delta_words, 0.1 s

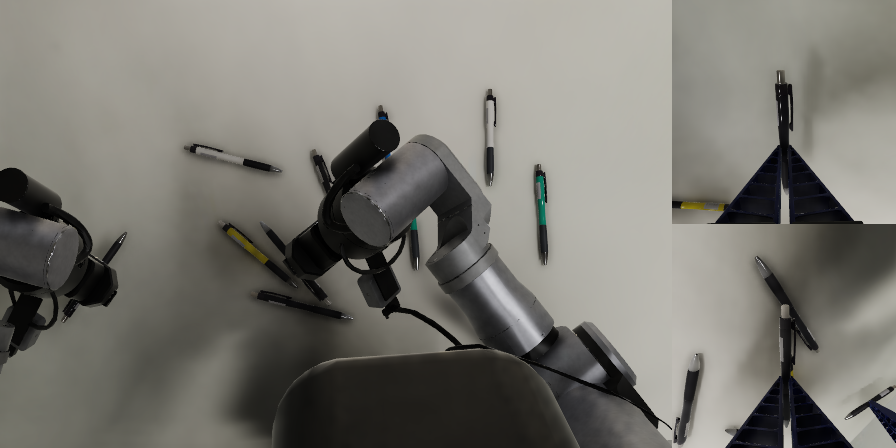R -52 1084 183, -37 91 -16, -66 -38 -64, 8. L -319 1089 165, 0 100 0, -83 0 55, 8. Camera 1138, 0 98 21, 100 0 0

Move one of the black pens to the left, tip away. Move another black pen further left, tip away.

R left 14 down 1 near 8 tipnear 1 cw 4 tipleft 1 close 8 L left 7 down 1 near 4 ccw 5 close 8
